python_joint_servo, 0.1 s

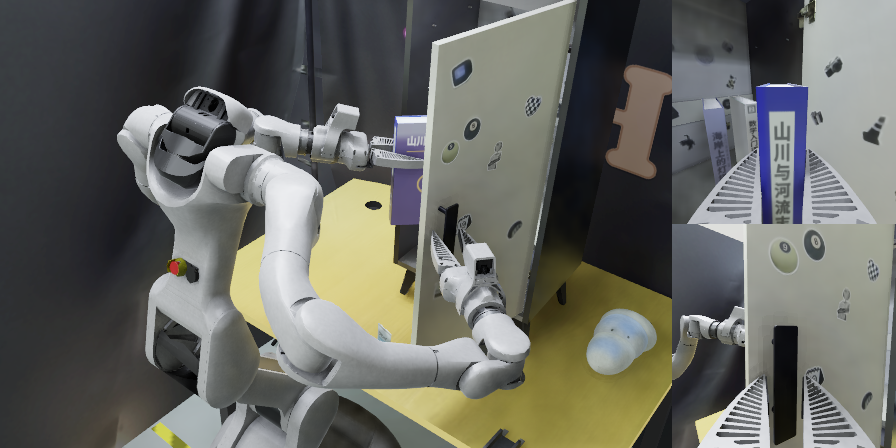R joints -156 -37 62 -111 77 22 78, 248 -369 522, 65 76 0, 76 -65 0, 45. L joints 54 25 29 -154 -64 61 33, 445 -154 542, 65 -74 -16, -75 -66 0, 55. Camera -846 -997 1404, 63 53 -56, 64 -77 0
right.servo_j([-2.714, -0.651, 1.089, -1.938, 1.347, 0.380, 1.358])
right.gripper.move(0.045)
left.servo_j([0.945, 0.441, 0.504, -2.695, -1.113, 1.073, 0.570])
left.gripper.move(0.055)

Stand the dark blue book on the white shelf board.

right.gripper.move(0.046)
left.servo_j([0.884, 0.359, 0.628, -2.607, -1.023, 1.056, 0.624])
left.gripper.move(0.015)
